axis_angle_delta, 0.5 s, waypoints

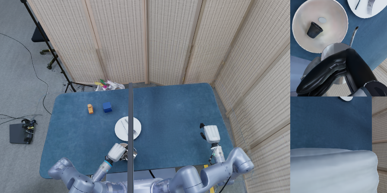R 333 -406 233, 46 47 -75, 83 8 56, 26, tips -13 100 107, -31 124 131, -29 79 78, -42 81 65, -57 77 56. L 260 82 111, 11 -58 -80, 68 -54 49, 64, tips 14 81 126, 30 136 145, 31 72 91, 42 74 73, 59 72 66. Camera -94 -32 1301, 55 -2 -83, -6 -100 -1

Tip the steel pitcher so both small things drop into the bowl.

right position: 0.0 0.0 0.0; rotation: 0.76 0.58 0.28 0.1; gripper: 3.0; thumb: 0.0 0.0 -0.1; index: 0.0 0.0 0.0
left position: -0.1 1.0 1.8; rotation: 0.85 -0.53 0.01 20.9; gripper: 1.8; thumb: 0.0 0.0 0.0; index: 0.0 0.0 0.0
